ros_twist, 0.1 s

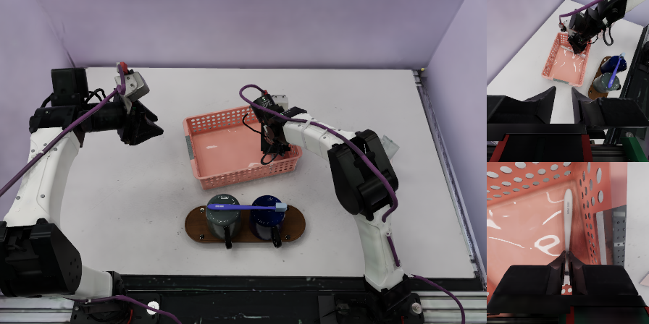R 435 -76 22, 49 -1 -87, -2 -100 1, 8. L 351 204 265, 43 -80 -41, -88 -48 0, 34. Camera -167 0 952, 52 1 -86, 0 -100 -1

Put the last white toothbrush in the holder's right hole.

right_twist: {linear: {x: 0.009, y: -0.002, z: 0.286}, angular: {x: 0.11, y: 0.00, z: -0.06}}
right_gripper: {position: 0.000}
left_twist: {linear: {x: 0.000, y: 0.000, z: 0.000}, angular: {x: 0.00, y: 0.00, z: 0.00}}
left_gripper: {position: 0.034}
